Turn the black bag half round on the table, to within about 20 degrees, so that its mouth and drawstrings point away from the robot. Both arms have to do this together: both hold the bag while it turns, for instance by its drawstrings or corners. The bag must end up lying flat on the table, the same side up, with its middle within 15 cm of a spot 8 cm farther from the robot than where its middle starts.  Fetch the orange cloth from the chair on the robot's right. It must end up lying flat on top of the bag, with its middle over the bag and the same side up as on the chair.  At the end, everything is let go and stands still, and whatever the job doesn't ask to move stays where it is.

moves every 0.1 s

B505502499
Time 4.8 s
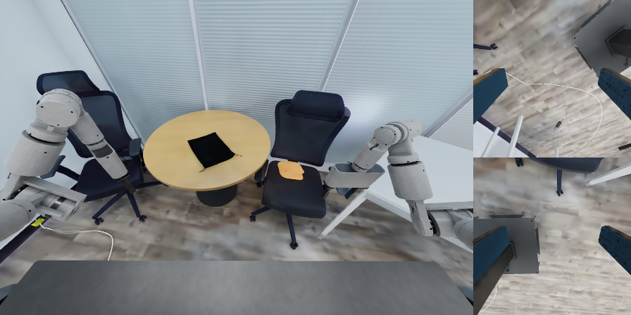C545 R605647337501600499600499499094e633608294 L392625337501600494576495436094e359588304 E500545

B509503500
B514505500
B517506500
B518507501
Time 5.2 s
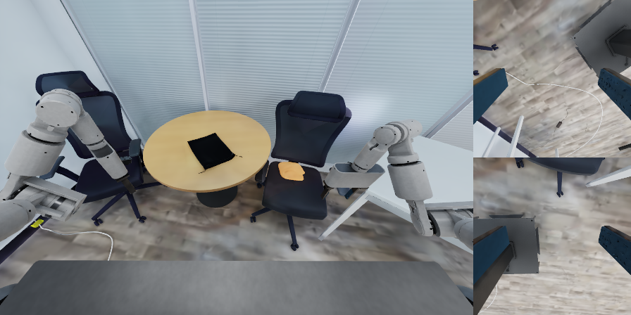C544 R603646339500600499600499498094e631608296 L390625341501600494576495435094e357588308 E500545

B518507501
B518507501
B518507500
B518507500
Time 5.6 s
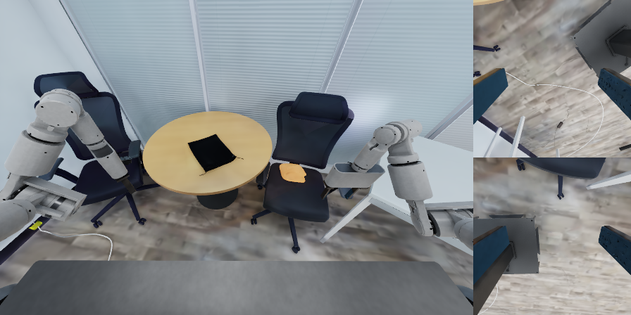C545 R605644334500600499600499498094e633606291 L392623337501600494576495435094e359586304 E500545

B518507501
B518507501
B518507501
B518507500
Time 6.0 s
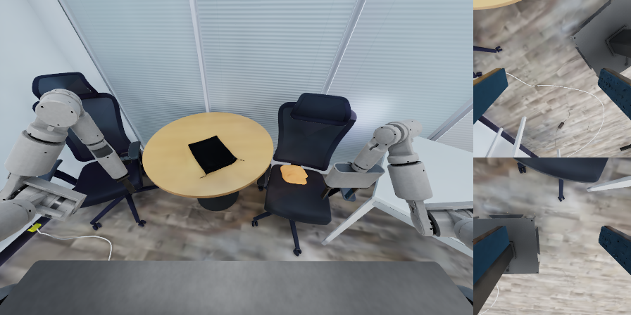C544 R606644336500600499600499498094e635605293 L393622337501600494576495435094e361586305 E500545

B518507500
B518507501
B518507501
B518507501
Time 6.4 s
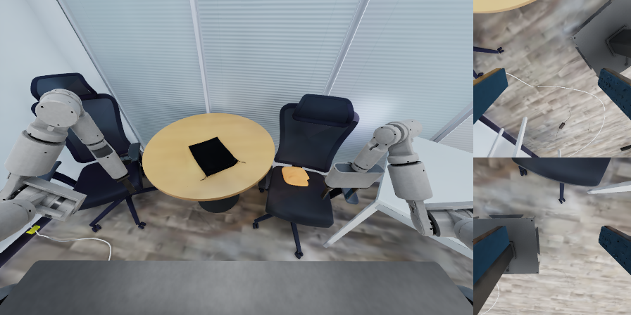C544 R607647337500600499600499498094e635608293 L394625340501600494576495435094e361589307 E500545

B518508501
B518508501
B518507500
B518507500
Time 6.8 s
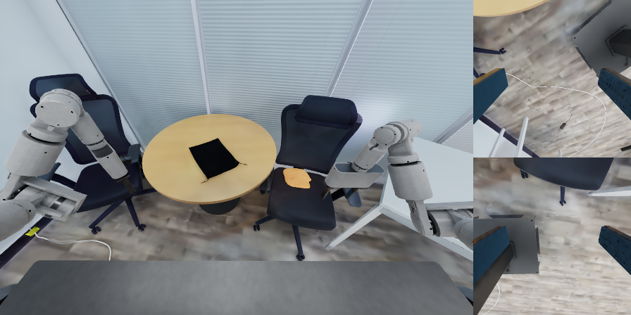C544 R606645337500600499600499499094e635606294 L394623337501600494577495436094e361587303 E500545

B517507501
B517507501
B518507501
B518507501
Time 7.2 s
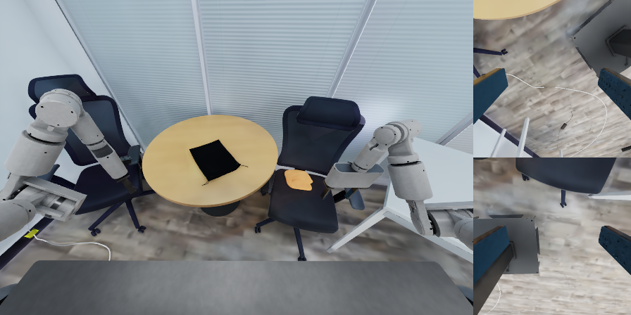C544 R606641335500600499600499498094e634603291 L393620338501600494575495435094e360583305 E500545

B518507501
B518507501
B518507501
B518507500
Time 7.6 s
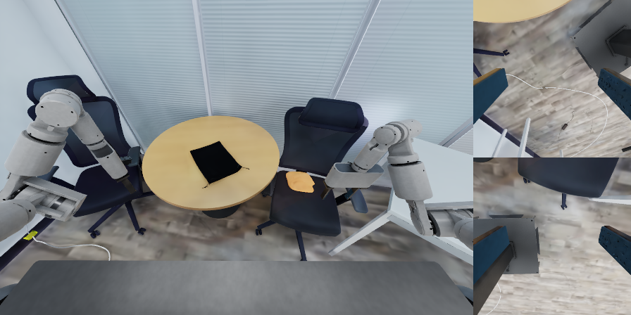C544 R604641338500600499600499498094e633602295 L391619339501600494576495435094e358583306 E500545

B518507500
B518507501
B518507501
B518507501
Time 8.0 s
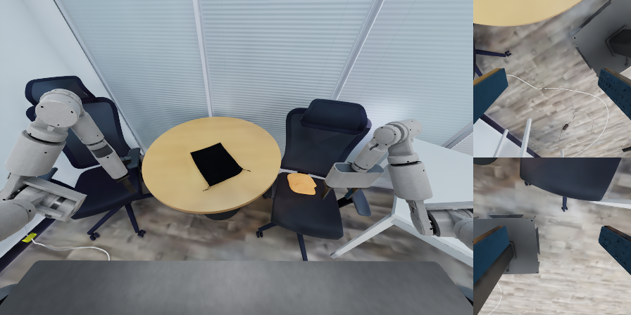C544 R605644337500600499600499499094e634605294 L393622337501600494576495436094e360586304 E500545

B518507501
B518507501
B518507500
B518507501
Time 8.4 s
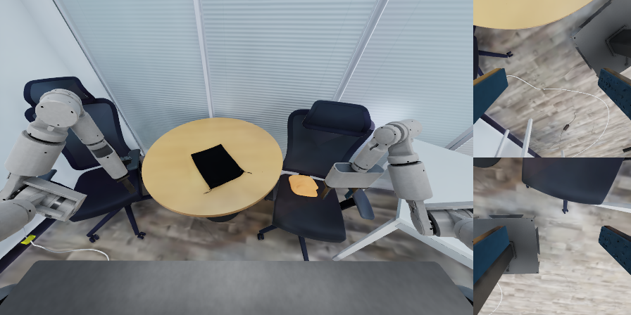C545 R605646336500600499600499499094e634608293 L392625337501600494576495436094e359588304 E500545

B518507501
B518508501
B518508501
B518507501
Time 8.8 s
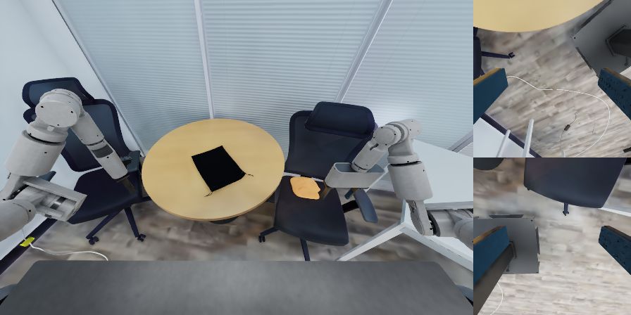C544 R605644339501600499600499500094e634605296 L392622336501600494577495437094e360585303 E500545

B518507501
B518507501
B518507500
B518507500
